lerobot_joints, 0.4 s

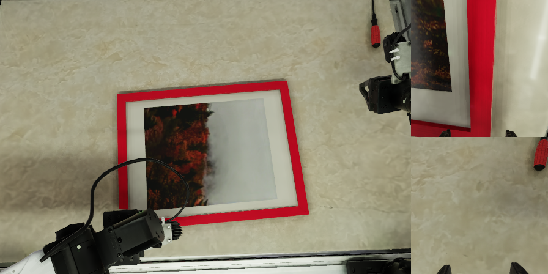R joints 3 90 63 -28 -3 -4, 404 -367 130, 56 9 -83, 15 -99 -1, 50. L joints -67 84 48 -45 -8 21, 125 162 57, 18 -10 -98, -98 -5 -18, 43. Camera 141 9 758, 25 -1 -97, -4 -100 0
{"right_j1.pos": 3.5, "right_j2.pos": 90.2, "right_j3.pos": 62.8, "right_j4.pos": -27.8, "right_j5.pos": -3.2, "right_j6.pos": -4.2, "right_grip.pos": 53, "left_j1.pos": -66.7, "left_j2.pos": 84.2, "left_j3.pos": 48.5, "left_j4.pos": -44.7, "left_j5.pos": -7.5, "left_j6.pos": 21.4, "left_grip.pos": 46}

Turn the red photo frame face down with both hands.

{"right_j1.pos": 3.5, "right_j2.pos": 90.2, "right_j3.pos": 62.9, "right_j4.pos": -27.8, "right_j5.pos": -3.2, "right_j6.pos": -4.2, "right_grip.pos": 54, "left_j1.pos": -66.9, "left_j2.pos": 88.4, "left_j3.pos": 47.2, "left_j4.pos": -39.4, "left_j5.pos": -7.6, "left_j6.pos": 21.4, "left_grip.pos": 47}
